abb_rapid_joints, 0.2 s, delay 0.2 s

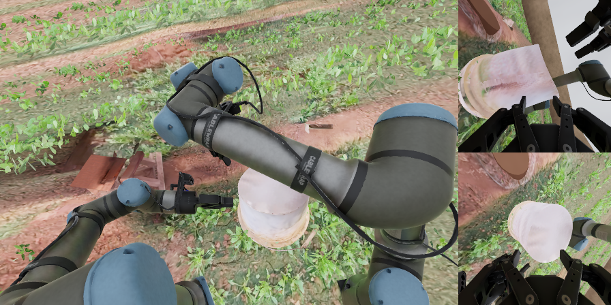R joints -37 -111 -64 -126 96 82, 386 -6 319, -37 -37 -85, -41 -76 51, 87. L joints -71 -88 -130 233 28 -269, 308 44 220, -12 -99 -10, -27 -6 96, 61. Camera -6 8 909, 60 2 -80, -12 -99 -12
T_ROB_R: MoveAbsJ [-37.5,-111.0,-64.1,-125.6,95.7,81.9], vmax, fine, tool0;
T_ROB_R: g_MoveTo 87.0;
T_ROB_L: MoveAbsJ [-71.3,-87.9,-130.2,233.1,28.1,-268.9], vmax, fine, tool0;
T_ROB_L: g_MoveTo 61.3;

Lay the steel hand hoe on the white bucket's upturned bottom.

T_ROB_R: MoveAbsJ [-39.5,-110.5,-66.0,-123.6,93.5,74.1], vmax, fine, tool0;
T_ROB_R: g_MoveTo 51.2;
T_ROB_L: g_MoveTo 61.8;
